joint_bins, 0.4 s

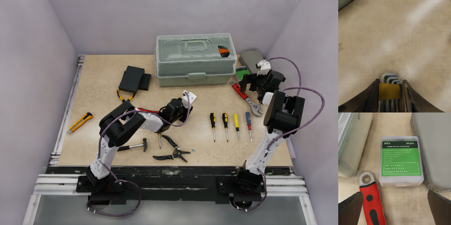R joints -19 120 68 27 -29 -14, 528 -423 78, 90 20 -38, 21 -98 0, 92. L joints -48 123 62 34 -6 -2, 368 -81 27, 67 -58 -47, -66 -75 -1, 35. Camera -159 14 975, 48 -1 -88, 0 -100 1

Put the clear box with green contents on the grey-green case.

128 128 128 128 128 128 255 128 127 128 128 128 128 0
